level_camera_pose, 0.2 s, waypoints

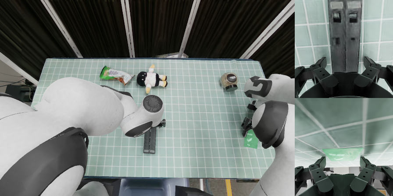R 553 838 135, -21 62 -76, 96 0 -27, 77. L 23 837 196, 0 100 0, 100 0 -6, 85. Camera 852, 0 92 39, 100 0 0
R638709284479562424596500473077 L506709299500600500600500494085

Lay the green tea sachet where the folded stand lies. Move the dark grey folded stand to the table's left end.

R638710284478562425596500471064 L506709299500600500600500494023
